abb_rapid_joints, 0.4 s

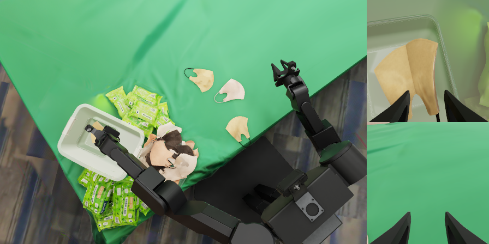R joints 4 20 -11 -115 -16 -16 46, 412 -389 158, 88 -28 -38, -31 -95 -1, 41. L joints 60 -23 -32 23 48 2 -50, 683 397 73, 50 0 -86, 23 -97 13, 40. Camera 364 204 1437, 9 -8 -99, -64 -76 0
T_ROB_R: MoveAbsJ [4.4,19.6,-10.5,-115.1,-15.5,-15.6,45.8], vmax, fine, tool0;
T_ROB_R: g_MoveTo 41.2;
T_ROB_L: MoveAbsJ [59.8,-23.5,-32.3,23.5,47.7,2.3,-50.3], vmax, fine, tool0;
T_ROB_L: g_MoveTo 40.3;

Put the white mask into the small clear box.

T_ROB_R: g_MoveTo 41.8;
T_ROB_L: MoveAbsJ [53.9,-31.7,-31.8,53.3,44.2,19.4,-61.4], vmax, fine, tool0;
T_ROB_L: g_MoveTo 42.2;
